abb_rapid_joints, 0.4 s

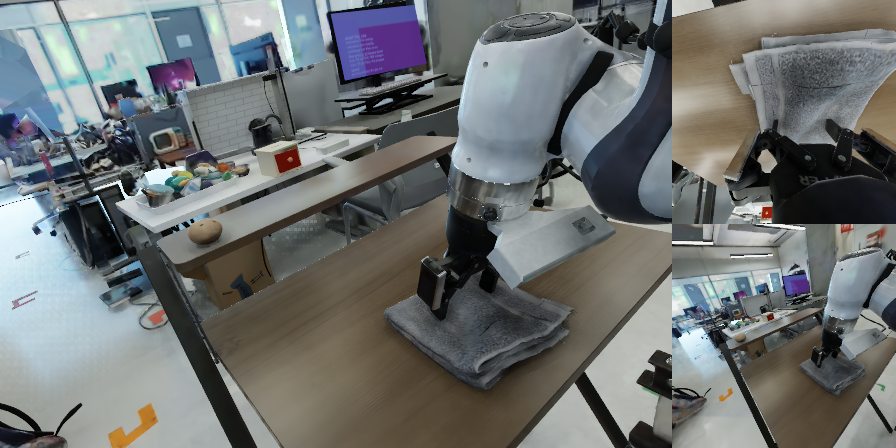R joints 12 49 -10 -119 -41 186 56, 587 82 13, 28 -2 -96, 14 99 2, 82. Camera 285 426 357, 79 -46 -40, -57 -80 -20
MoveAbsJ [12.5,49.3,-10.1,-118.9,-40.9,185.9,56.2], vmax, fine, tool0;
g_MoveTo 82.5;

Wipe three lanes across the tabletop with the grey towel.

MoveAbsJ [9.7,49.6,-9.9,-121.2,-41.7,186.1,55.1], vmax, fine, tool0;
g_MoveTo 81.6;
